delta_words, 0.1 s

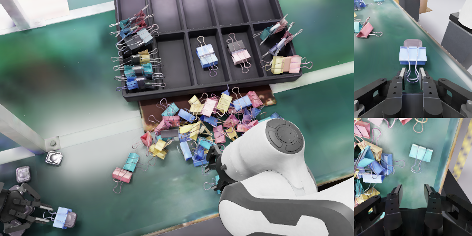R 95 819 161, -27 96 -3, 36 7 -93, 38. L -365 893 76, 79 59 -17, -19 -3 -98, 22. Camera 936, 0 93 37, 100 0 0

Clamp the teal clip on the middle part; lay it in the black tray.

R right 8 down 5 away 2 tipnear 3 cw 9 tipleft 2 open 1 L right 0 tipaway 0 close 22
